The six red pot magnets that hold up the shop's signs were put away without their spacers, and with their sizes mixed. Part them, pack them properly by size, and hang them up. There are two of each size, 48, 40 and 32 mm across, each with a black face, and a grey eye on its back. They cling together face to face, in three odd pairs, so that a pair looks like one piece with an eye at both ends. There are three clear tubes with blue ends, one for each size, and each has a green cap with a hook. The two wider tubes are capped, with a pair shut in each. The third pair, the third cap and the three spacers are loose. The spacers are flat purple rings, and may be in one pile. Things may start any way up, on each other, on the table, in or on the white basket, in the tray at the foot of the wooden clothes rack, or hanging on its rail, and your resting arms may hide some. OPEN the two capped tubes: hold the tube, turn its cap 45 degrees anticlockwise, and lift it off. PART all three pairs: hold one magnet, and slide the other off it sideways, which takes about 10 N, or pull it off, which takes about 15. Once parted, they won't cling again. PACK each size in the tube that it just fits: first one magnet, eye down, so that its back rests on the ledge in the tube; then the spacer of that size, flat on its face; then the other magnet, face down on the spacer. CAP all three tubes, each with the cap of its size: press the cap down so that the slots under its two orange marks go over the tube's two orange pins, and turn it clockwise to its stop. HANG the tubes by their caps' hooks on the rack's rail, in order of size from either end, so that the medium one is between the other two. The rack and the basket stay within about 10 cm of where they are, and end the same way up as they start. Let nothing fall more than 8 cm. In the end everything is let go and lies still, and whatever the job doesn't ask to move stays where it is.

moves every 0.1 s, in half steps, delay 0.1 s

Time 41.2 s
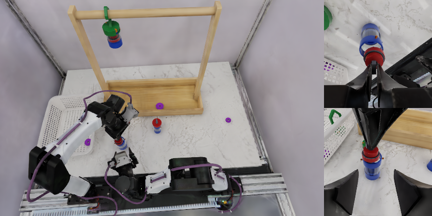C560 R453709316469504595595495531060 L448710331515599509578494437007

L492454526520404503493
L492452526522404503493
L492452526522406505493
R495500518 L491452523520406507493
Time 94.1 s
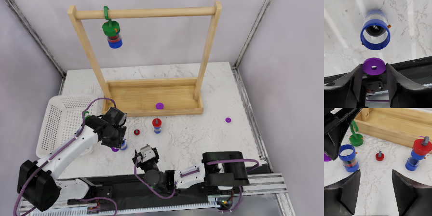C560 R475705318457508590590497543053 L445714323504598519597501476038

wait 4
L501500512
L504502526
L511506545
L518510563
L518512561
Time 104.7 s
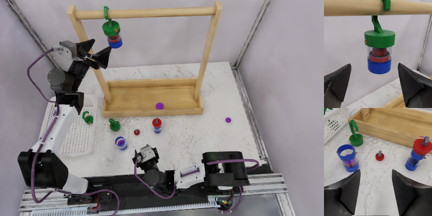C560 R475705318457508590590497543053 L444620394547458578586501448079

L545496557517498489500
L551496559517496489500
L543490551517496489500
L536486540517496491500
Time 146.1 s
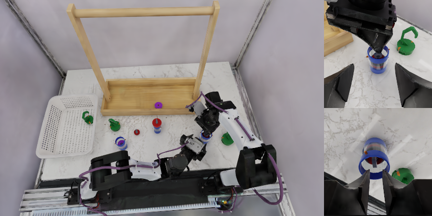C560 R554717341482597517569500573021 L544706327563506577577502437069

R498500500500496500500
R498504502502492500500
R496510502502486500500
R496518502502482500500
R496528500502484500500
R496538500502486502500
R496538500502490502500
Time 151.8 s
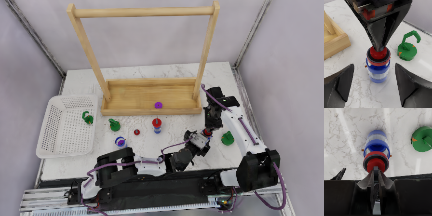C560 R555707340502598522599502483007 L549708332564506577577503436069

R508468508506578492493
R508472508504568492493
R508478508502550492493
R508480508503534490493
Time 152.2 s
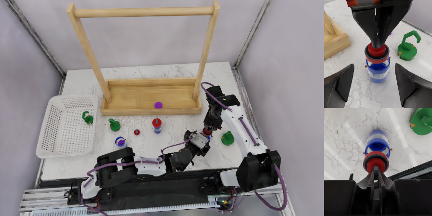C560 R555705340510597521587502451007 L549708332564506577577503436069

R508482508503520490493
R508482506503510490493
R506482508503504490493
R506482508503500490493
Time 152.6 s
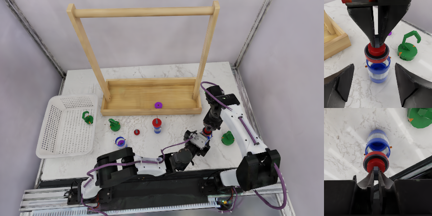C560 R555705340512597520582501443007 L549708332564506577577503436069

R506482508503500490493
R506486508502498492493
R508494502
R506500498
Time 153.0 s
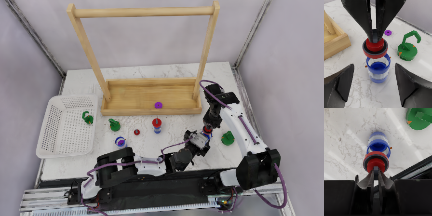C560 R556702341515597521582500443007 L549708332564506577577503436069

hold
hold
hold
hold
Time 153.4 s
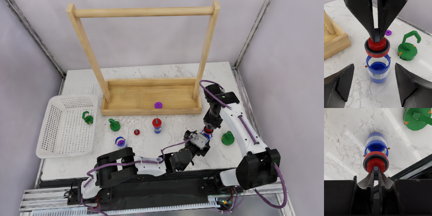C560 R556702341516596521582498443007 L549708333564506577577503436069

L506500506
L513500511498500502500
L530498528
L544498541
L545504545
L542512541498502508500
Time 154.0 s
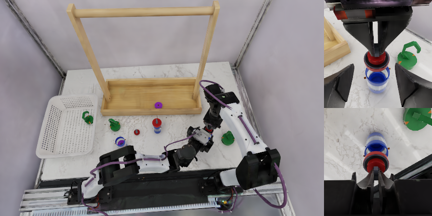C560 R556702341516596521583498444007 L554704339563503578578501437069

L529516526498502508500
L521514511498504506500
L512516501498504506500
L508514496498504506500
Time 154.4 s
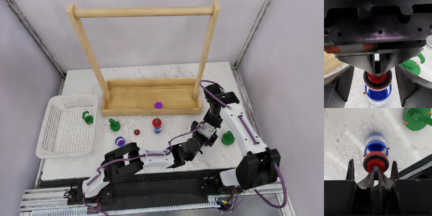C560 R556702341516596521583498444007 L557704343562504578578501438069

L506514496
L506512498
L506512498
L506512498
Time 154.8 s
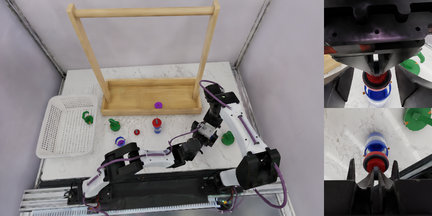C560 R556702341516596521583498444007 L558704342563505578578501437069

L504512498
L502510498
L500504498
hold
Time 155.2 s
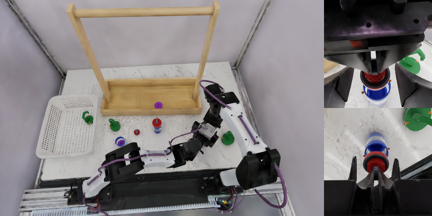C560 R556702341516596521583498444007 L558706342563507577577503436069

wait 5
L500496500
hold
hold
L498496494
L497494490
L497494490
L494492492
L494494502
L496494506
L496494506
L498494502
L500494500
L498494500
L498494500
L498494500
L500494500
L498494500
L498494500
L500494500
L500494500
L500494500
L498494500
L500492500
L500490500
L500490500
L500490500
L500490500
L500490500
L500490500
L500490500
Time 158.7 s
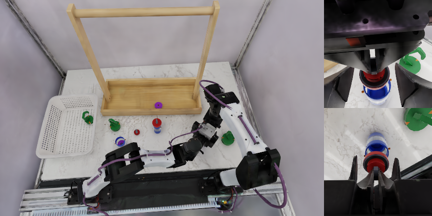C560 R556702341516596521583499444007 L558707342563507577577503436069

L500488500
L500488500
L500488500
L500488500
L500492500
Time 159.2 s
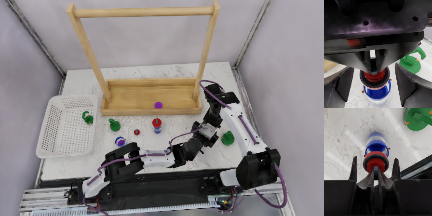C560 R556702341516596521583499444007 L558706342563507577577503436069

L500496500
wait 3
R500496500
R500494500
R500494500
R500494500
R500494500
R500494500
R500494500
R500494500
R500494502
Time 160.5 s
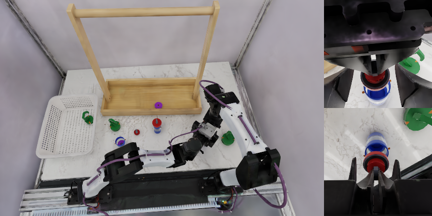C560 R556702341516597521583498444007 L558705342563507577577503436069

R500494502
R500494504
R500494506
R498496506
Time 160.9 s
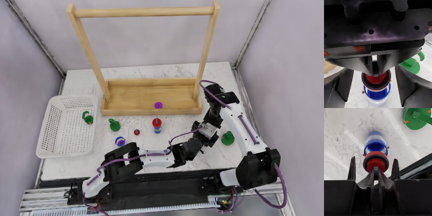C560 R556702341516597520583498444007 L558705342563507577577503436069

R500498504
hold
hold
hold
L500502500500500500460
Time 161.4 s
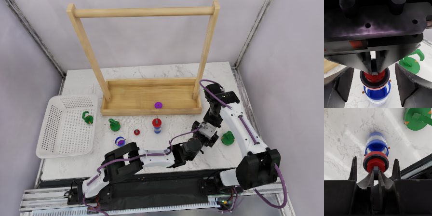C560 R556702341516597521583499444007 L558705342563507577577503436069

L500500500500500500460
L500500500500500500460
L500500500500500500460
L500500500500500500460
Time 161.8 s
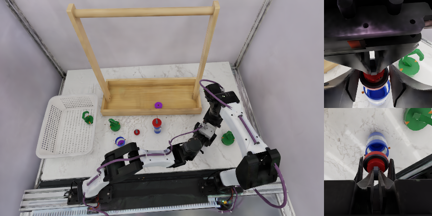C560 R556702341516597521583499444007 L558705342564507577577503436048

L500500500500500500460
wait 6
R502498498
R504494496498502500493
R508488492
R511480489
R513472485
R515464481496498500493 L498504500
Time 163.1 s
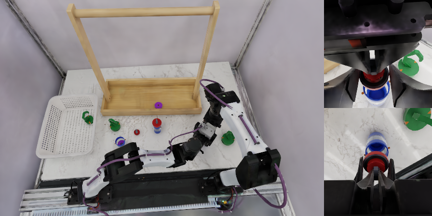C560 R556701341516596521583499444007 L559704342564505577577502436048

R517458477 L498510500
R519454475 L496516500
R522452473 L494526500498498508490
R524452471 L494536500497498510490
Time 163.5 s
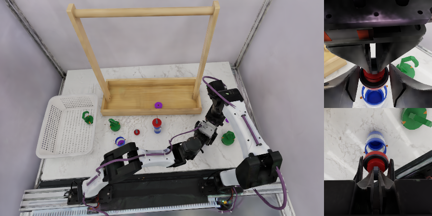C560 R557696341515597521583500444007 L560699342565501576576499435048

R524454471 L492544502495498514490
R524456473498500496493 L490552503495496516490
R521462475 L488560505493496520490
R521466479 L488564505493496520490
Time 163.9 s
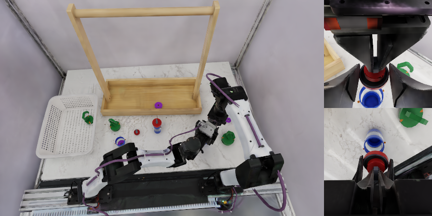C560 R558692340513597521583501444007 L560695341565497576576496435048

R521472481 L488568505493496522490
R519474483 L488572505493496522490
R519478483 L488574505493496524490
R519478483 L488576505493496524490
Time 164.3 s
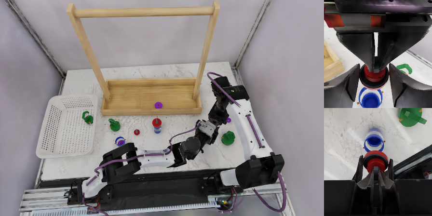C560 R558691340513597521583501444007 L560694341565496576576496435048

R519478483 L488576505493496524490
R519478483 L488576505493496524490
R517480485 L486576507493496524490
R515486487 L483582509492496526490
R513490489 L481586511492494528490
